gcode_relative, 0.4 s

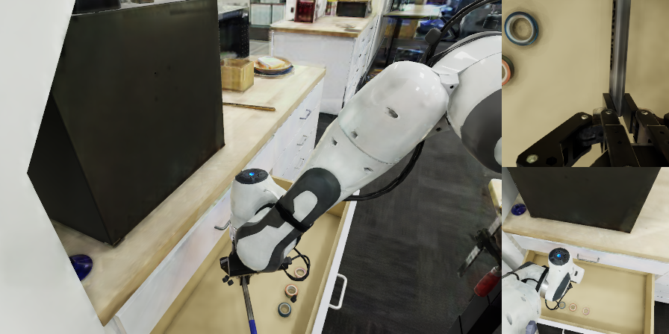R 662 64 -232, 4 6 -100, 80 59 7, 15. Camera 446 483 467, 35 -75 -57, -91 -42 0

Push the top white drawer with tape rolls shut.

G91 G1 X-22.9 Y2.7 Z-17.5 A-0.5 B4.8 C10.2 S0.4
